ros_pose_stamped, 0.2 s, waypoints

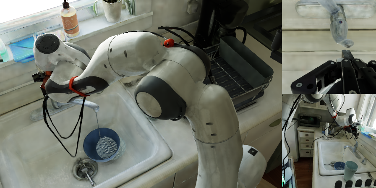R 772 19 213, 47 -16 -87, 32 95 0, 2. Camera -56 425 1071, 44 -51 -74, -76 -65 0
pose: {position: {x: 0.7724, y: 0.0186, z: 0.2135}, orientation: {x: 0.158, y: 0.953, z: -0.041, w: 0.254}}
gripper: {position: 0.0019}

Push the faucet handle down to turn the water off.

pose: {position: {x: 0.7576, y: 0.0233, z: 0.2049}, orientation: {x: 0.158, y: 0.953, z: -0.041, w: 0.254}}
